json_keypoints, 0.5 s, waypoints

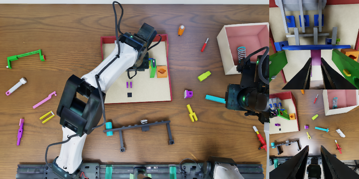R 220 -267 269, 36 -2 -93, -7 -100 0, 31. L 406 22 75, 21 -1 -98, 2 -100 1, 23. Camera 24 27 900, 32 0 -95, 0 -100 0
{"right": {"points": [176.5, -264.3, 380.7, 221.3, -241.8, 268.7, 217.8, -292.7, 268.7]}, "left": {"points": [380.4, 22.6, 192.2, 406.1, 0.1, 75.2, 405.3, 43.3, 74.7]}}

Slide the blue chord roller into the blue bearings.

{"right": {"points": [176.5, -264.3, 380.7, 221.4, -242.4, 268.7, 217.9, -292.4, 268.7]}, "left": {"points": [382.5, 26.8, 188.3, 408.3, 17.8, 71.1, 407.6, 37.8, 71.1]}}
